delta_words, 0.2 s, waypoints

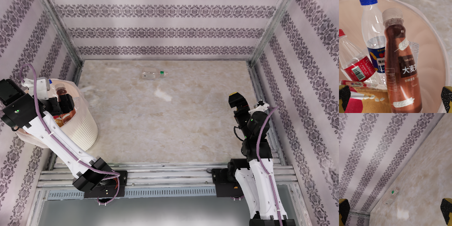R 304 688 452, -11 18 98, 51 85 -10, 93. L -415 601 372, -17 75 64, 96 -1 27, 92. Camera 950, 2 87 49, 100 -2 0

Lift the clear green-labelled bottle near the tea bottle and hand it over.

R left 40 down 24 away 50 tipaway 4 ccw 9 tipright 9 close 16 L right 0 tipaway 0 open 1
